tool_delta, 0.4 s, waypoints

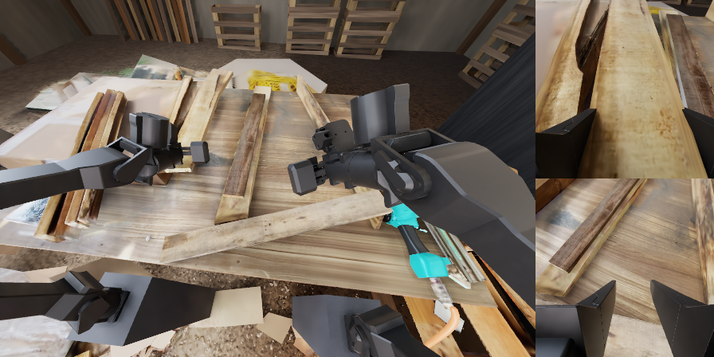R 116 308 259, -25 72 65, 93 0 36, 35. L -263 378 391, 0 56 83, 100 -1 1, 69. Camera 536, 0 81 59, 100 0 0

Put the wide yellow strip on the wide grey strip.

R500500500500500500501 L480621565483501512460
